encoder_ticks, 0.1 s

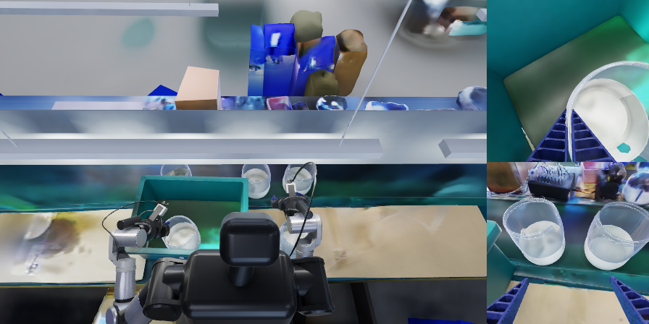R joints -10 -7 -7 -138 -15 86 -94, 441 -223 239, 81 12 -57, 15 -99 1, 103. L joints 10 34 29 -128 63 83 120, 331 324 182, 56 -33 -76, -54 -84 -3, 6. Camera -177 6 1416, 56 -2 -82, -2 -100 2
1930,1968,1965,476,1881,3026,981,103,2163,2431,2378,588,2767,2994,3411,6

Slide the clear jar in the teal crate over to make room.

1930,1968,1965,476,1881,3026,981,103,2169,2430,2385,586,2773,2994,3417,0
